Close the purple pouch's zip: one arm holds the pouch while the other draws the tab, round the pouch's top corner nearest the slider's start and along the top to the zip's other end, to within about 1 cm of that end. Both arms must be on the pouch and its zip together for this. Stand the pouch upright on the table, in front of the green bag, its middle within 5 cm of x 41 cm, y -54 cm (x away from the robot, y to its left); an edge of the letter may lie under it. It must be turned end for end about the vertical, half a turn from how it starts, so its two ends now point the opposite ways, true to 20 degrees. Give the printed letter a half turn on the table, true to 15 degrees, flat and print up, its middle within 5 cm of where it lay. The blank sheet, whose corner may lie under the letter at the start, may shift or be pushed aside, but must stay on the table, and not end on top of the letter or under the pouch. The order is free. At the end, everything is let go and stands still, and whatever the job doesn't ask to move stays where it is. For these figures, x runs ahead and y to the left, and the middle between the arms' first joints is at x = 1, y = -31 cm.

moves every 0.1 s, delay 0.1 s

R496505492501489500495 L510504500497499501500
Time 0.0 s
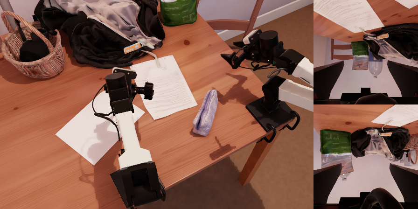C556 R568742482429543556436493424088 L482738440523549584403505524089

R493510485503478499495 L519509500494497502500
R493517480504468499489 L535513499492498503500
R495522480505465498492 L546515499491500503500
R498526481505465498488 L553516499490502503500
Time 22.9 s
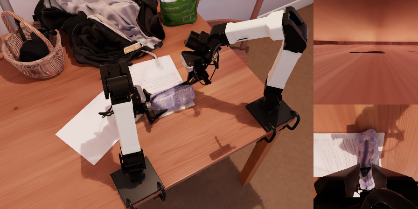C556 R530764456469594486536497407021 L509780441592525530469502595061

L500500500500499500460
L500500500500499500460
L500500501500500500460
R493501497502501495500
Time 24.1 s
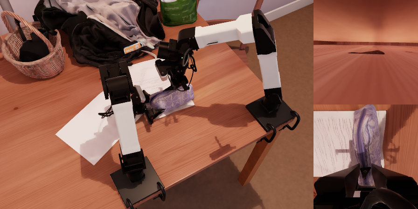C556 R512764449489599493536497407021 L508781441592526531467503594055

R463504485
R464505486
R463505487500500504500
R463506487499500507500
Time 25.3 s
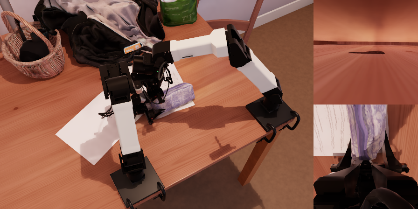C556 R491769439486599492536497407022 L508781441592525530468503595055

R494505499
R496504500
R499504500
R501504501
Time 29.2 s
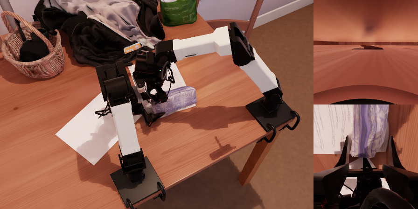C556 R494767439485599492536498407067 L504779439591527530468503595088

R542515517505500487514 L463488479496501508500
R538523516504500491500 L464488479493502513500
R533528514504500494500 L466486481491502519500
R529530512504499494500 L467485481489501522500
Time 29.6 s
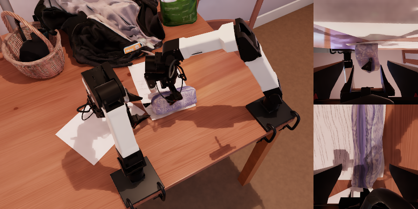C556 R509773445500600497534497406087 L489775433587541529467503595088

R520525508502499496490 L468485481488500523500
R512520505501500498490 L467485482488500523500
R504510503501500500495 L473486487490499519500
R501503502 L479487490493499515500
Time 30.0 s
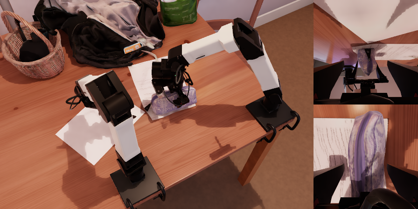C556 R516782447505600498535497406078 L476769428569569523467502594088

R501500502 L489493494495499507500
R502500502 L496497496497499502500
R502500502 L501500497
R502500502 L501499497
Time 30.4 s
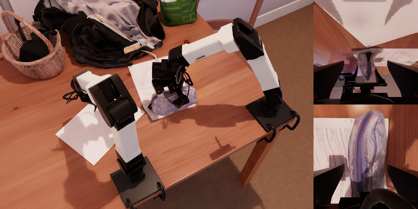C556 R516782447505600499535497406078 L472767427562576520466503594088

L501499498
L501499498
hold
hold
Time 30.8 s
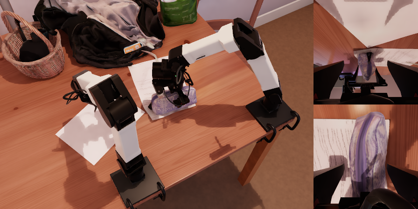C556 R517782447505600499535498406078 L472767426562576520466503594088

hold
hold
R500500500500500499460
R500500499500500499460
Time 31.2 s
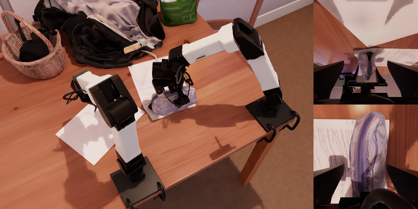C556 R517782448505600499535497406071 L472767426562576520466504594088

R500500500500500500460
R500501499500500500460
R499501499500500500460
R499501500500500500460
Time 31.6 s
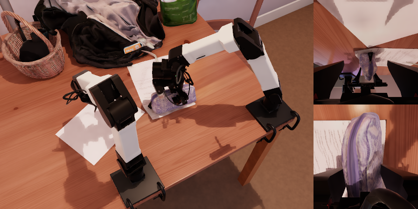C556 R517782448506600499535497406051 L472767426562576520466504594088

R501491499500502500490
R502481499499504499490
R504471506499511500490
R505467512500518502490
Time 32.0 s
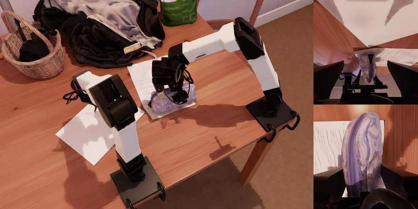C556 R517778448506600499532497405051 L472767426562576520466504594088

R512477530500533502490
R518489545500545501490
R524497553500550500490
R525499554500551500490
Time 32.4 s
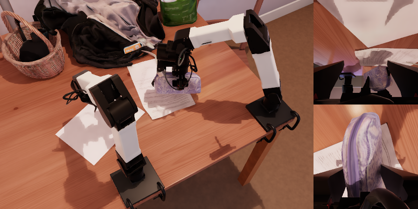C556 R522771461504600498490498401051 L472767426562576520466504594088

R524499553500550500490
R524499554500550500490
R525499553501550500490 L507503511497499506500
R525499552501550500490 L513505522493497513500
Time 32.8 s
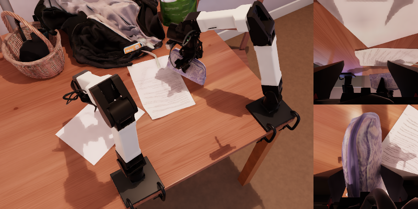C556 R533772483503600496432499426051 L472767427561577519466504594088

R525499553501550500490 L524507536491497520500
R525500553500551499490 L530508544490497524500
R525501553500550499490 L534508546490498525500
R525500553500550499490 L534508545490499526500
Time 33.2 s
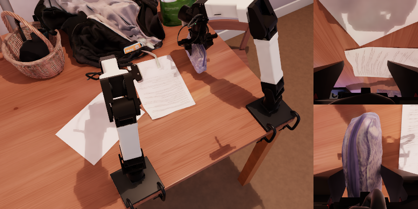C556 R543771504500600496402500482051 L483770439540591508466507594088

R521504547501544500490 L535506547491500525500
R518509541501538500490 L536504548492500525500
R509519525501523500490 L534510541495500519500
R504526512501511500490 L531516533498500513500
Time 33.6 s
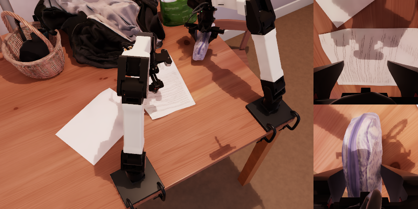C556 R551774521499600497406500533051 L498772459510599497467506594088

R501523502500503500490 L521520522499500506500
R502518500 L516521514501501502500
R502509501 L508514507
R502504501 L505506506
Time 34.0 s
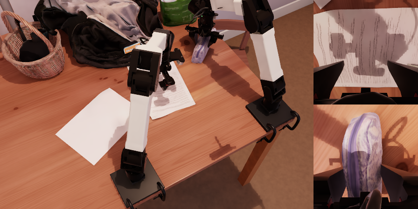C556 R551782522498600497407499538051 L505779465502600494467506594088

R502502501 L502502505
R502502500 L502502504
R502501500 L501502504
R502501500 L501502503
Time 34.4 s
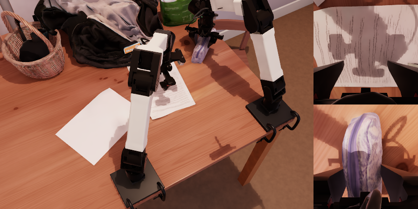C556 R551782522498600497407499538051 L506780466502600495467505594088

R502501500 L501501503
R502501500 L501501502
R502501500
R502501500
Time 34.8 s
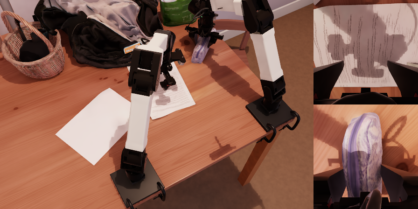C556 R551782522497600497408499538051 L506780467502600496467505594088

R502501500
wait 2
R502501500500500498537
R502501500500500498537
R501500500500500499530
R497498500500500501511
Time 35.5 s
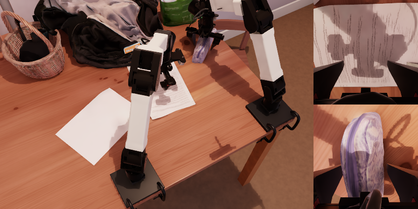C556 R552783522500600497408501539081 L506780467502600496467504594088

R497498500
R497498500
R497498499
R498499499
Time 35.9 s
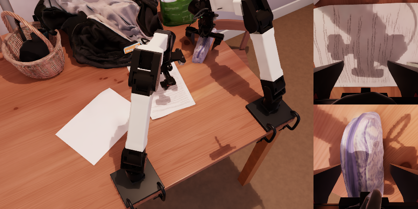C556 R552783522500600497408501539087 L506780467502600496468504594088

R500487497499499500500 L497507504
R503475495498500499500 L493514508
R503460496 L493517506
R502453498 L496516503
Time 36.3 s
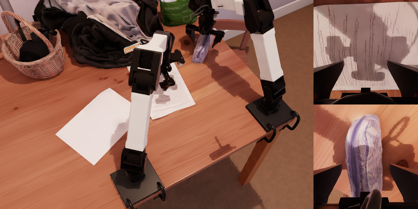C556 R552777522500600496408501539087 L505784468501600496468505595088

R509455495500499500500 L499513500501499499500
R517460491501499501500 L499511500
R531468486 L500506499500491499500
R541475482 L500502498500484499500
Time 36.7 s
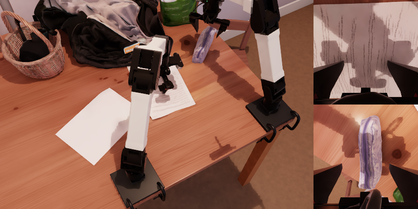C556 R556760520499600498408500539087 L505788468502600496467504594088

R540484481 L501501495500472499500
R534490484 L501501493499463499500
R519496491 L502501491499452499500
R507498498 L502501489499445499500
